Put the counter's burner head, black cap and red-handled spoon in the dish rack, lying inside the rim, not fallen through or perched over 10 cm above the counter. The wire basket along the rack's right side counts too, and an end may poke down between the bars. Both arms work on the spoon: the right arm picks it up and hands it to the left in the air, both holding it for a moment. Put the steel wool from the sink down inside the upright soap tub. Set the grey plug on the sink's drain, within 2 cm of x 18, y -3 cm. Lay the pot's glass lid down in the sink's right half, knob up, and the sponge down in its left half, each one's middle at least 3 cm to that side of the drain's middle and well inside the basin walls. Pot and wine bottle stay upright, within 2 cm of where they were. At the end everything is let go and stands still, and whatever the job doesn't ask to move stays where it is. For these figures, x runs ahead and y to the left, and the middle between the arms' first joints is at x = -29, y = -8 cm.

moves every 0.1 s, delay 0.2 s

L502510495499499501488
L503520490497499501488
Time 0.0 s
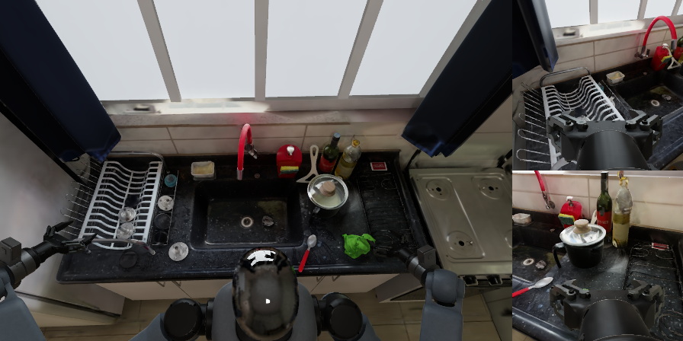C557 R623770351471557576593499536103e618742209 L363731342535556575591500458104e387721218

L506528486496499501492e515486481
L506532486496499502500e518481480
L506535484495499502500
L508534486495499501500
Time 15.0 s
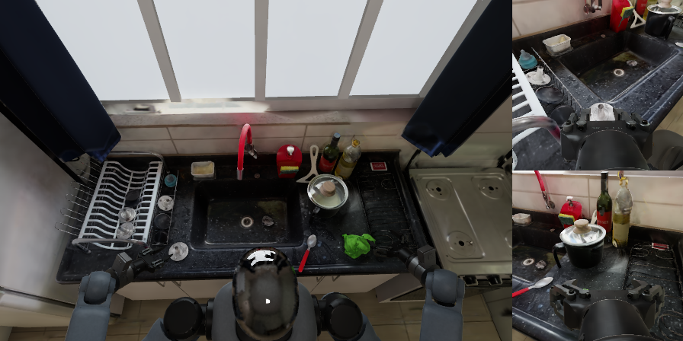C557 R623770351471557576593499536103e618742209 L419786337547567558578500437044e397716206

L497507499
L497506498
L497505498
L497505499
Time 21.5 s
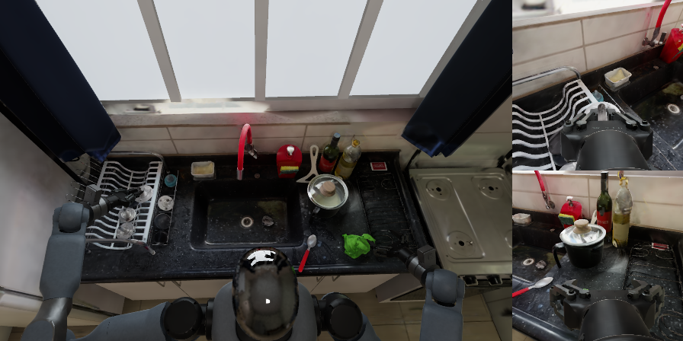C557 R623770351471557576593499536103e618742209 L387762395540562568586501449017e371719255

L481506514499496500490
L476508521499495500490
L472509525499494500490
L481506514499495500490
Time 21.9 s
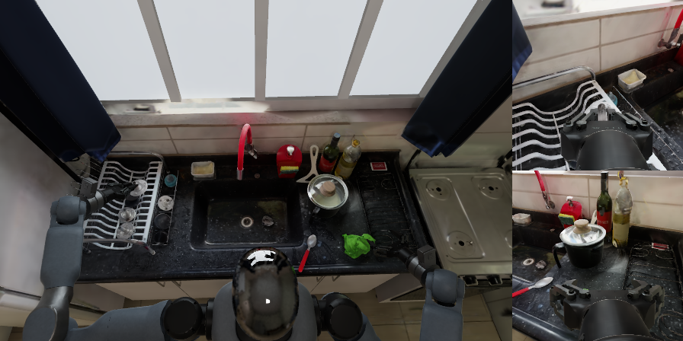C557 R623770351471557576593499536103e618742209 L378764405535562570589500455018e370719263

L483510514499495501490
L481515520499494501490
L479519524498493500490
L485512513498496500490
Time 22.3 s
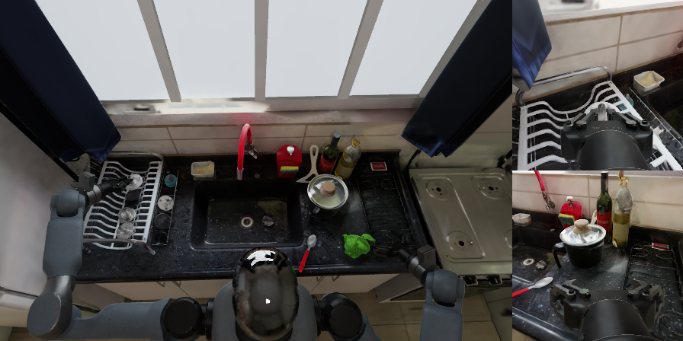C557 R623770351471557576593499536103e618742209 L371767412530563572592501461018e370720270

L488517512498495500490
L486524517498493501490
L488531520497494501490
L492518511498496500490
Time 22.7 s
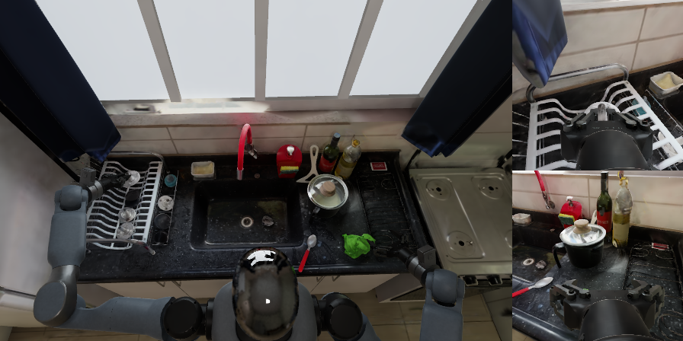C557 R623770351471557576593499536103e618742209 L365773419524564573595500468018e371720277

L493518508498496500490e501495512
L493521509498495501490e502494514
L496521510497496501490
L497515509498497500490
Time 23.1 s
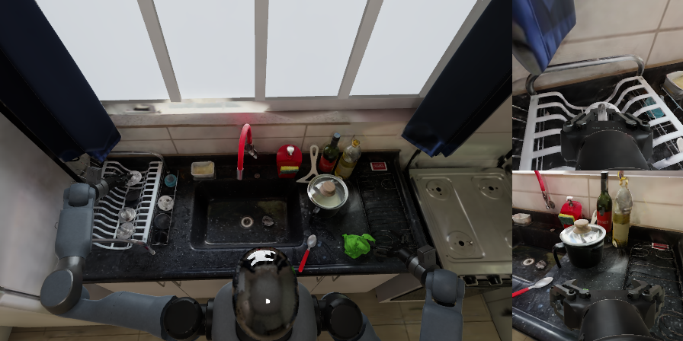C557 R623770351471557576593499536103e618742209 L362783425518567572597500476018e372721284

L496514506499497501490
L496511501
L499509501
L500508503499499500490
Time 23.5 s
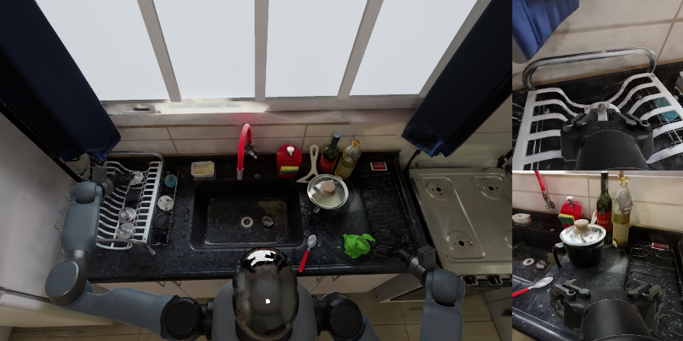C557 R623770351471557576593499536103e618742209 L361787428515568572598501479018e372720288

L499509503
L498508502499499500490
L498508501499498500490e501495505
L498508501e501494505
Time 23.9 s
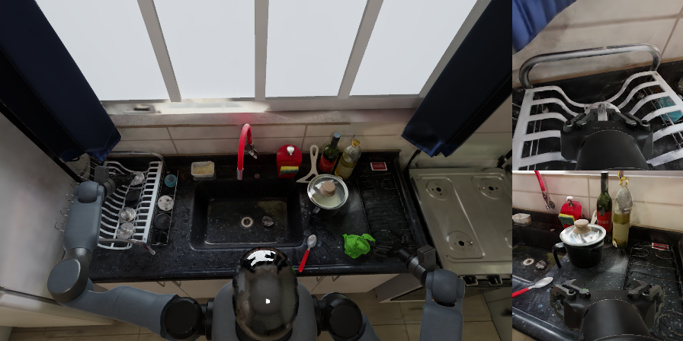C557 R623770351471557576593499536103e618742209 L361790430514568571598500480018e373721290

L499504502
L499503502499499500490
L498502501
L499502500
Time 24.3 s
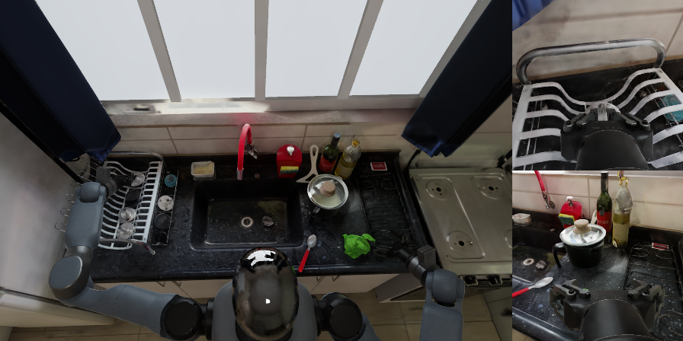C557 R623770351471557576593499536103e618742209 L361792430513569571598500481018e373720292

L498501499
L498501499
L499501499
L499501499
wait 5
L499501500500500500528
L499501500500500500528
L499500500500500500524
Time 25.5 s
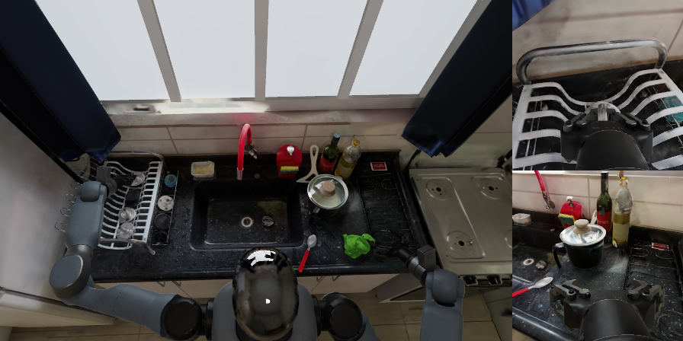C557 R623770351471557576593499536103e618742209 L361793431513569571598500482020e373720292

L501500501500500500507
hold
hold
hold
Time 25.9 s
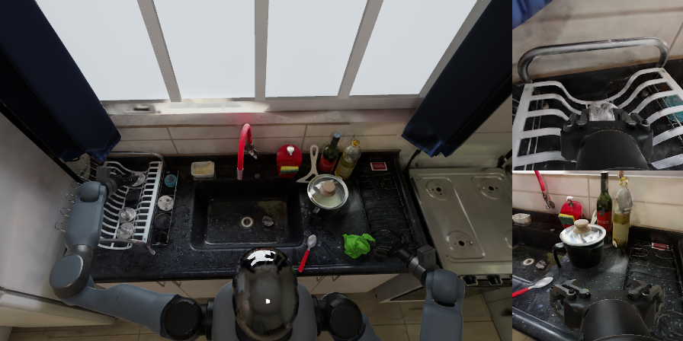C557 R623770351471557576593499536103e618742209 L361793430513570571598500482044e373719291

hold
L501489494
L502479487
L509465479500503500536
L519459474500506501536
L533458475499510501525
L543463475497514500508
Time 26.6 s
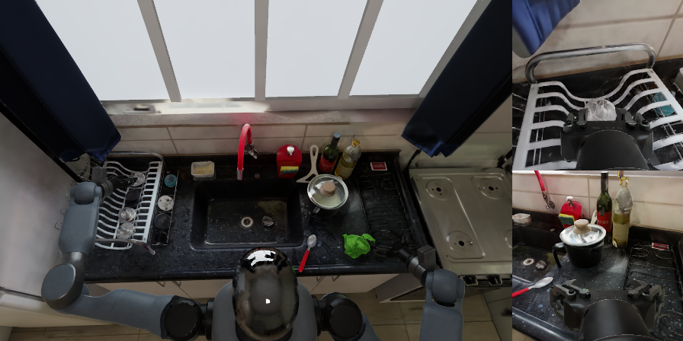C557 R623770351471557576593499536103e618742209 L362784423514571569598501480063e372718285

L546465478497515500500
L541467478498513501500
L533473480498511502500
L529475482498510501500e502474491
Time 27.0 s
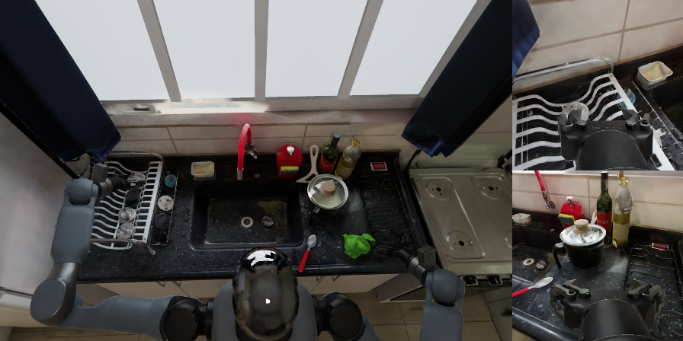C557 R623770351471557576593499536103e618742209 L378770412526574562592500462080e371714276

L517482491500506501500
L505493498
hold
hold
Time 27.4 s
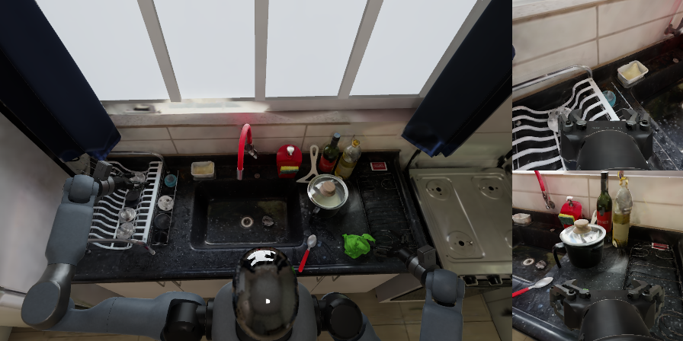C557 R623770351471557576593499536103e618742209 L386764407530576558589501454080e371707274

hold
L503501502500501501500e501497503
L515503510501504504500e502487510
L535508519501510508500e506475522
L558517524501515511500e510467535
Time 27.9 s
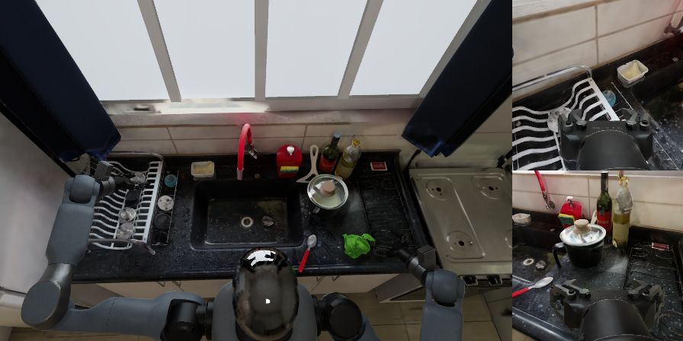C557 R623770351471557576593499536103e618742209 L388764409529575559588503452080e372704277

L579528527502519511500e516464546
L601542522502523509500e523466558
L618559510500524505500e531472567
L631570493499523501500e538481573
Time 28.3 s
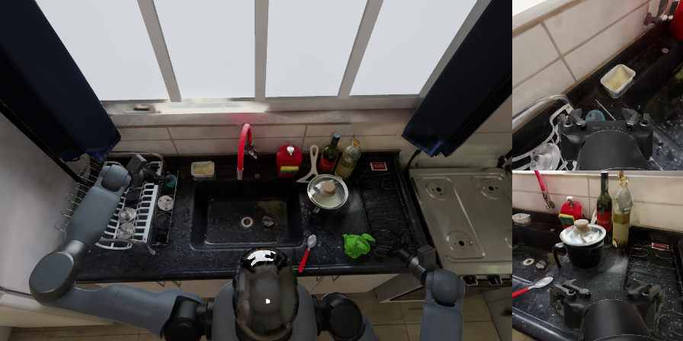C557 R623770351471557576593499536103e618742209 L419773421532577555571519432080e380692295

L637577474497522497500e544493574
L635578454494519493500e549504572
L623573441493515491500e550513565
L605563434492512491500e548519554
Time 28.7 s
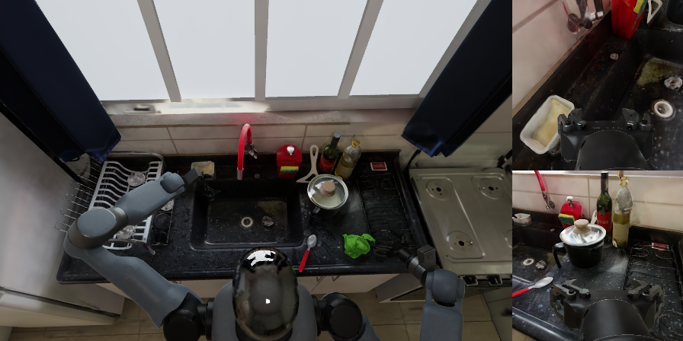C557 R623770351471557576593499536103e618742209 L474801413550576542548516414080e397687322

L585552435492509492500e542521543
L561536447493505494500e532519530
L534521465495502496500e519512517
L513508486e507505506
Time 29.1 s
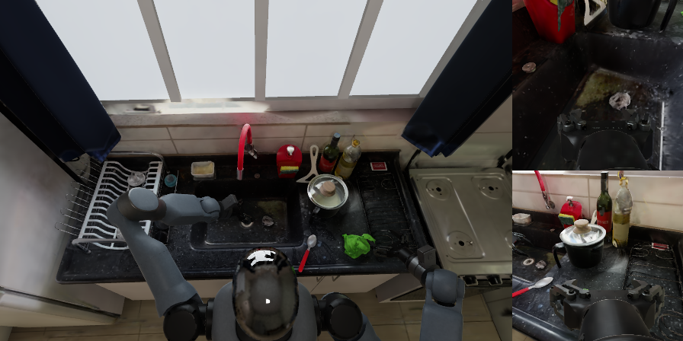C557 R623770351471557576593499536103e618742209 L510821389563573527538502407080e413693340

L502503497
hold
hold
hold
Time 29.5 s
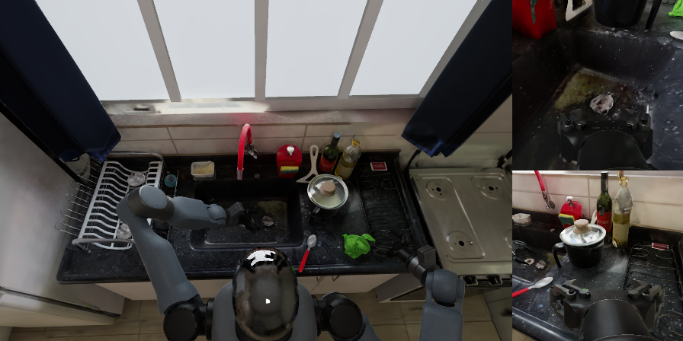C557 R623770351471557576593499536103e618742209 L513823385565572526537500407080e418696344

L508508502
L514514504
L515513504
L511510505
L510508505
L509507503
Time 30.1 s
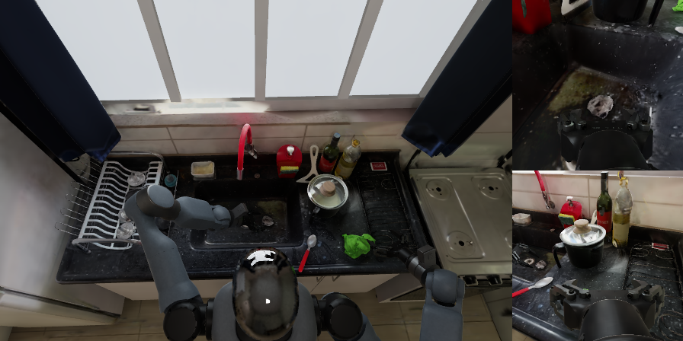C557 R623770351471557576593499536103e618742209 L518829386564572526537500407080e421700346

L508505503
L507504503
L506503503
L505503502
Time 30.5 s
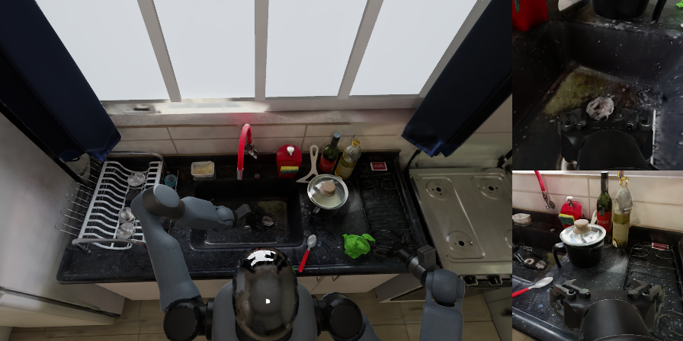C557 R623770351471557576593499536103e618742209 L520831387564572526537500407080e424702348

L505503502500500500460
L505503502500500500460
L504502502501500500460
L502501501500500500476
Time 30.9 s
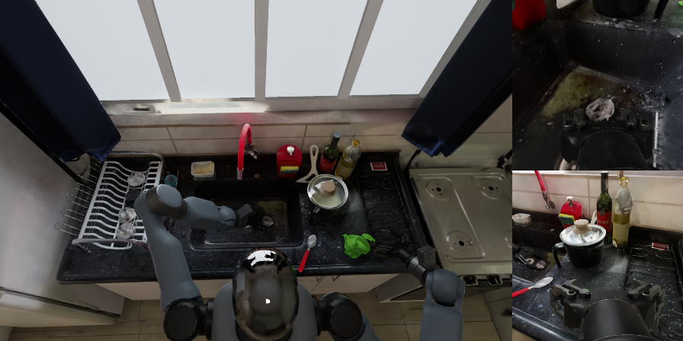C557 R623770351471557576593499536103e618742209 L522833388564572526537500407050e425704349

L502500500500501500487
L502499500500501500492
L501499500500500500492
L501499500500500500492
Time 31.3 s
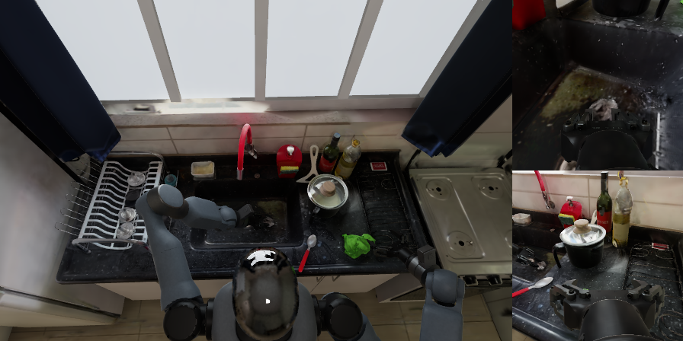C557 R623770351471557576593499536103e618742209 L523833388564572526537500407034e425704349

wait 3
L494492503500497500490
L487484506500494500490
L476471513500489501490
L469465516499486501490
L465463518499485501490
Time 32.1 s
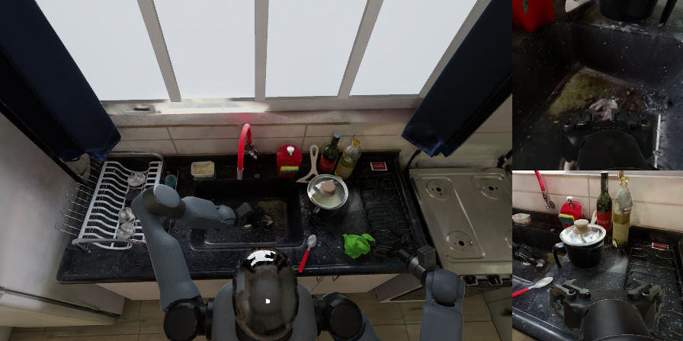C557 R623770351471557576593499536103e618742209 L519829390562573530543500410034e423701347

L463466519499485501490
L466473518500488501490
L469480516499490501490
L471484514499490501490
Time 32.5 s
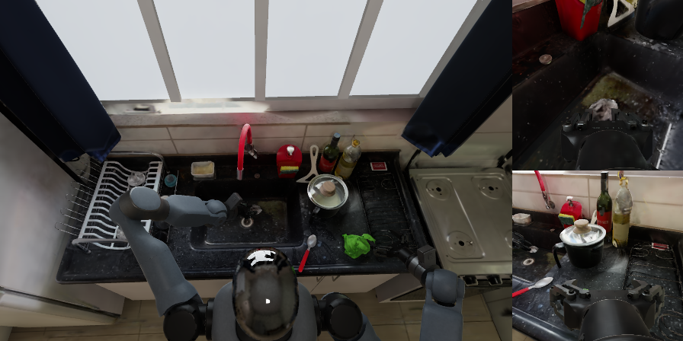C557 R623770351471557576593499536103e618742209 L503814399552574542563500422034e412690338

L483489510500494501490
L482490509499494501490
L475486513499491501490
L469482518500490501490
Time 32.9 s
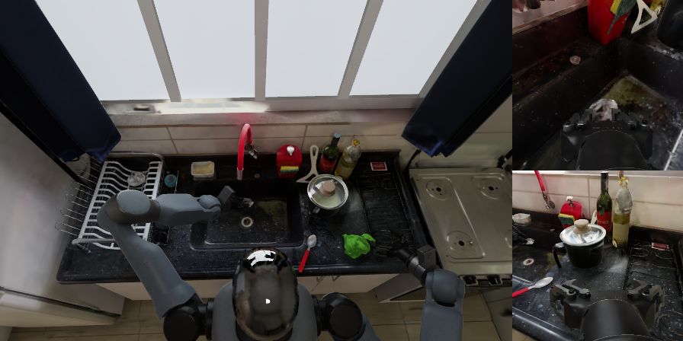C557 R623770351471557576593499536103e618742209 L495809403547575545570499429034e408686334

L481489510500494500490
L480489511500494500490
L474486514499491501490
L469482518499490501490
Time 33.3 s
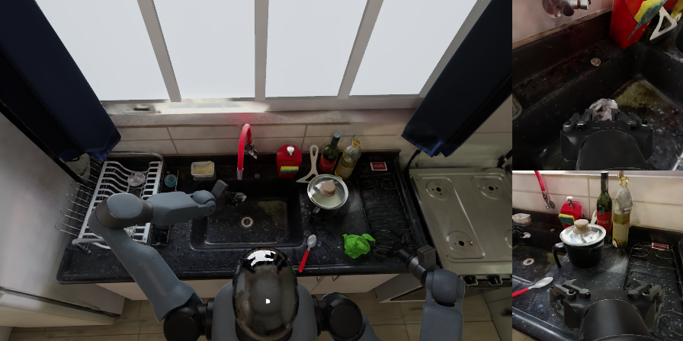C557 R623770351471557576593499536103e618742209 L487804408542576549577499437034e405683329

L481488512500494501490
L480489512500493501490
L474486513499491501490
L468481519500490501490
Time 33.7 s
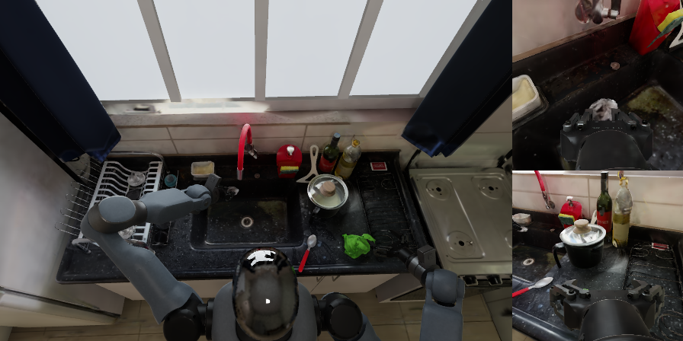C557 R623770351471557576593499536103e618742209 L477799413535578552585498447034e402681325

L480488512500494501490
L480489511500494501490
L473486514499491501490
L468481519500489501490
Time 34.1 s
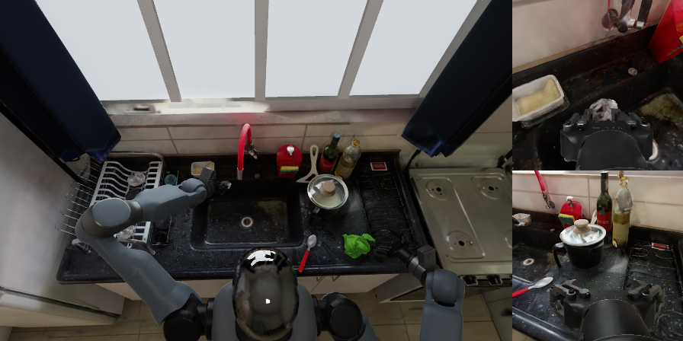C557 R623770351471557576593499536103e618742209 L468794418528579554590499456034e401678322

L480488512500494501490
L480489512500494501490
L473487515499491501490
L467482519500490501490
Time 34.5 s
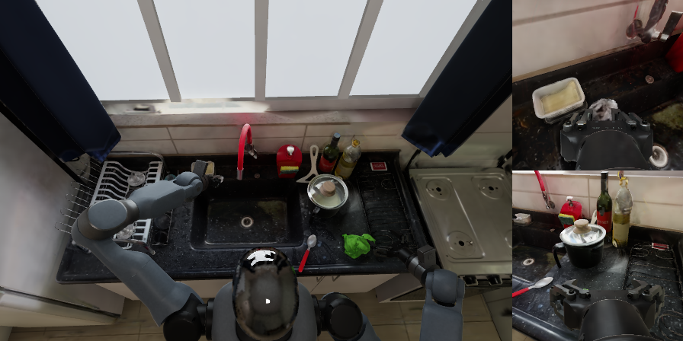C557 R623770351471557576593499536103e618742209 L460789423522580556594499465034e400677320

L479489513500494501490
L480500515500494501490
L476507521499493501490
L472509524499492501490
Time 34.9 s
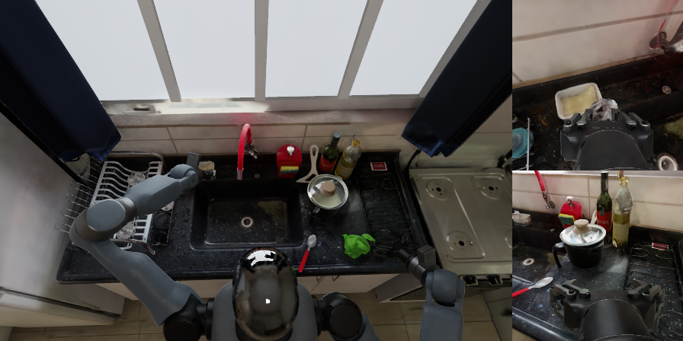C557 R623770351471557576593499536103e618742209 L451784429515580558597500475034e401676320

L480515522500495500490
L489519517
L493520513
L494515512e509506512
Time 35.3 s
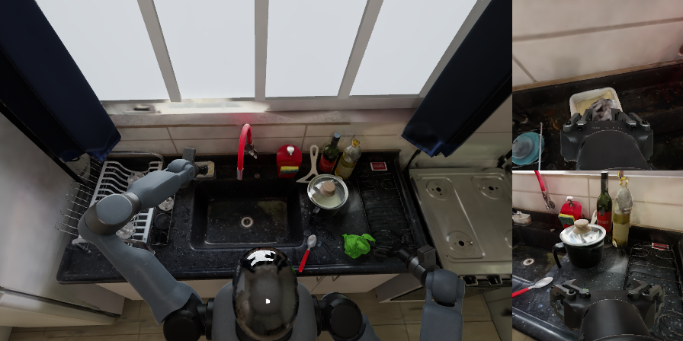C557 R623770351471557576593499536103e618742209 L443789437510581558598500483034e403679325

L495511510e508504510
L495507505
L496506504
L497507504
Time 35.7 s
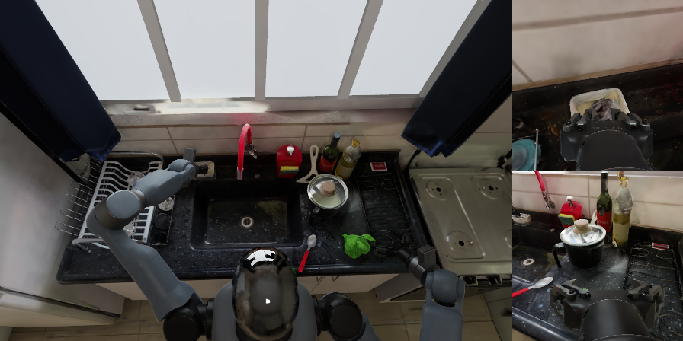C557 R623770351471557576593499536103e618742209 L442795441510581558598500483034e406682329

L497507504
L497506504
L498505504
L498505503
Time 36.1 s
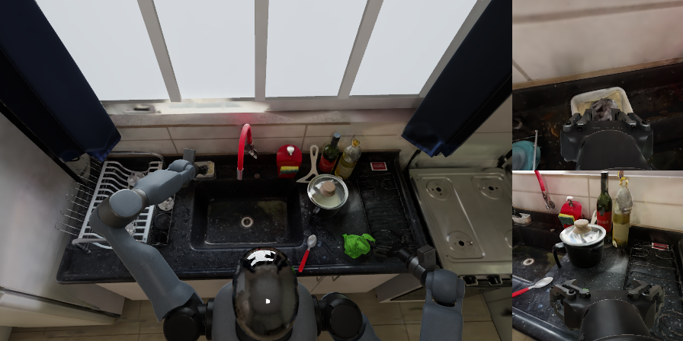C557 R623770351471557576593499536103e618742209 L441797443510581558599500483034e406684331

L498505503
L498504503
L499502503
L499500502
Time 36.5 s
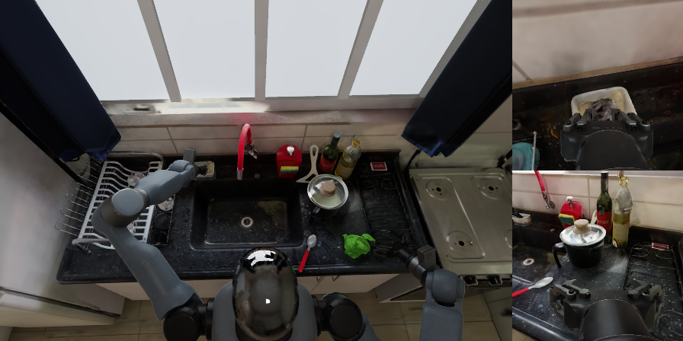C557 R623770351471557576593499536103e618742209 L441799444510581557599500483034e407685332

hold
hold
hold
L500500501500499500524
L500500500500499500524
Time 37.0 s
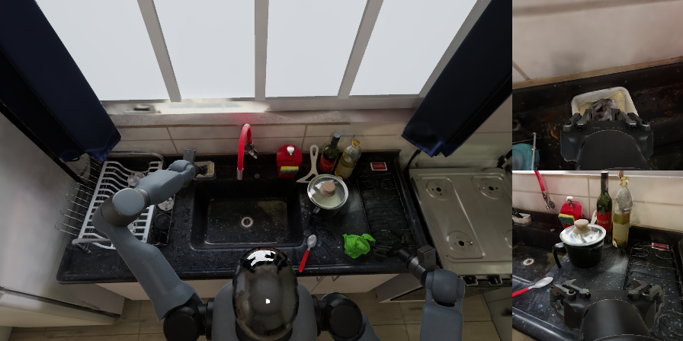C557 R623770351471557576593499536103e618742209 L441799444510581558599500483034e407685332

L500500500500500500517
L500501500500500500505
hold
hold
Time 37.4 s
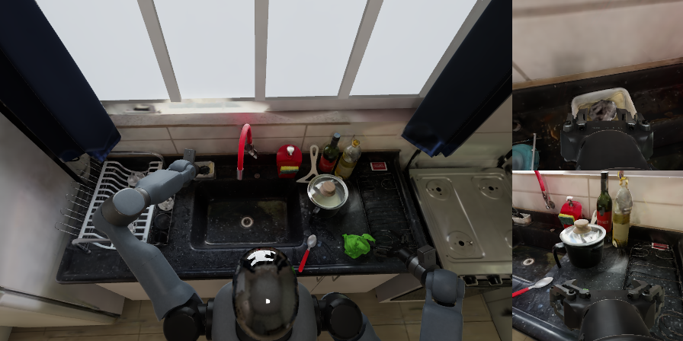C557 R623770351471557576593499536103e618742209 L441799444510581558599500483056e407685332

hold
L499489495
L498479490
L498467482501506500488
L498464474501512500488
L498472473501515500491
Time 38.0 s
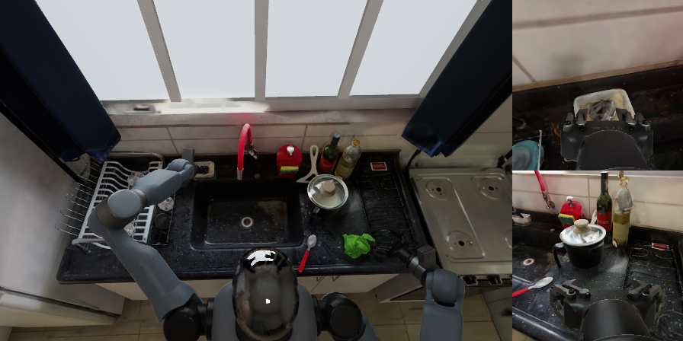C557 R623770351471557576593499536103e618742209 L440792440512581558598500480054e404681326

L501481476501516500500
L500490481500513499500
L499492488500509499500e499490490
L498496494500504500500e504491497
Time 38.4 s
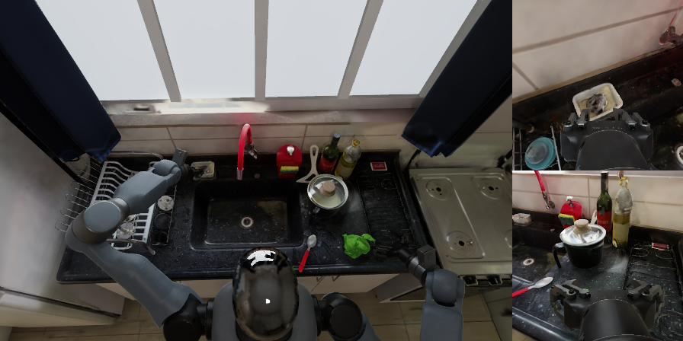C557 R623770351471557576593499536103e618742209 L440783431525580555591500459045e398676317

L498497499
hold
hold
hold
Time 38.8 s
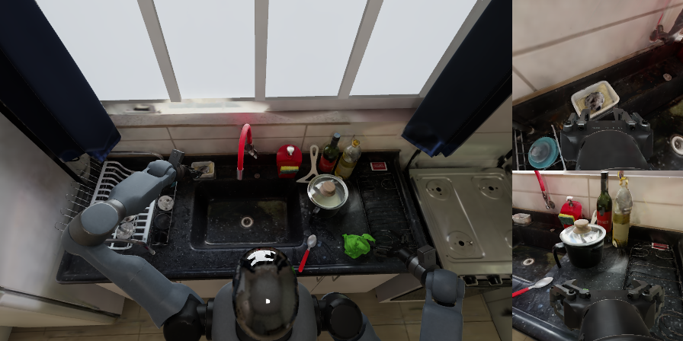C557 R623770351471557576593499536103e619742210 L439782429527580554590500456045e398674315

R497500502500499500500e502500502
R487499509501494498500e509500508
R472498517502488496500e518500518
R457497523504482495500e526499527
R444497526505476494500e531497536
R435498524504472492500e536494546
R428499519505469490500e537489553
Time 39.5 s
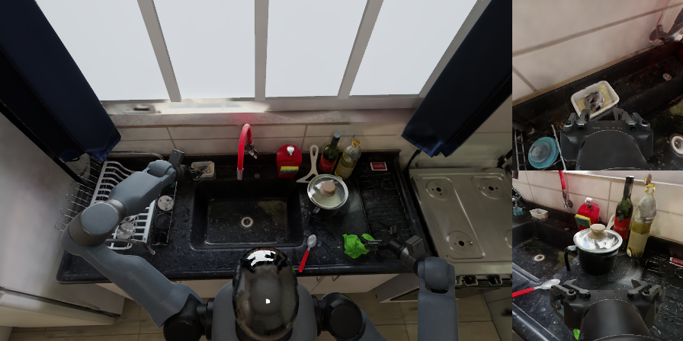C557 R607769360457557570581490558103e628740221 L439782429527580554590500456045e398674315

R422501512506465488500e535484560
R421506502505463486500e532479566
R425510492505461484500e527473570
R432514482505460483500e520467571
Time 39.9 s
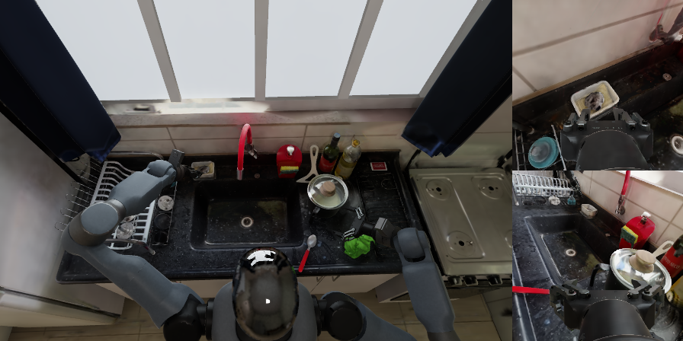C557 R576770366438562548541474588103e642734244 L439782429527580554590500456045e398674315

R444519475504461481500e512461571
R458523470503461480500e505456569
R472525467503462479500e497453565
R486527467502464479500e490453559
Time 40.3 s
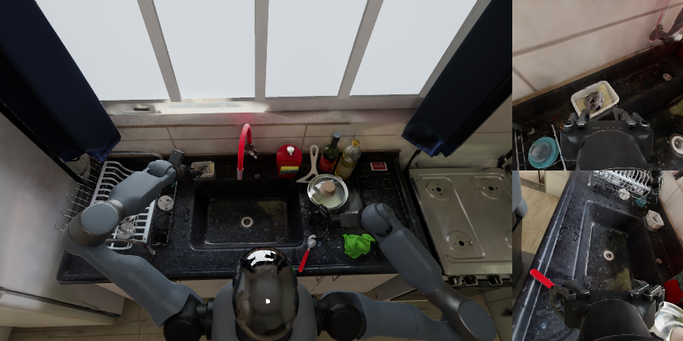C557 R552777358439578515478466591103e649718273 L439782429527580554590500456045e398674315

R501523471502467478500e484451551
R511521476501471479500e480453545
R517517480500475481500e478458537
R520513485500479483500e478463529
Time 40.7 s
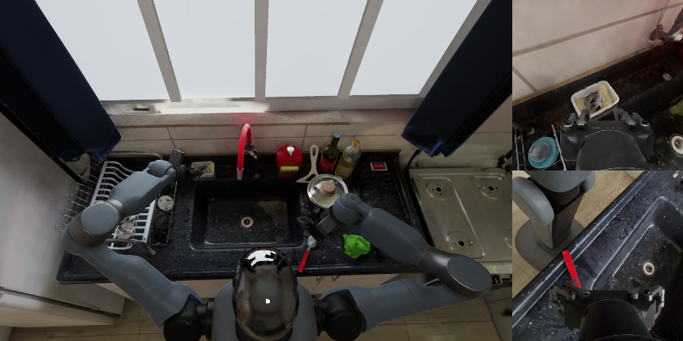C557 R550787347461592494434477571103e645702293 L439782429527580554590500456045e398674315

R520509490500483485500e480470523
R516505493500487489500e484478516
R510502496500493494500e491488509
R504501499500497498500e496495503
